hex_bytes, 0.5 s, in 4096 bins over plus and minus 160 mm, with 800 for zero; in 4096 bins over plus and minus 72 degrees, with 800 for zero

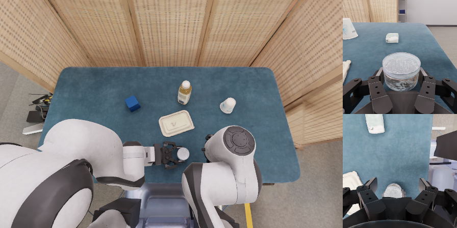R 153 670 69, 1 100 0, -2 0 -100, 74. L 52 813 88, 94 33 9, 9 1 -100, 54. Camera 852, 0 94 35, 100 0 0

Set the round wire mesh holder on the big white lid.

7FB7FD80D8018017FD20A81D2567FF9EC803763D4E
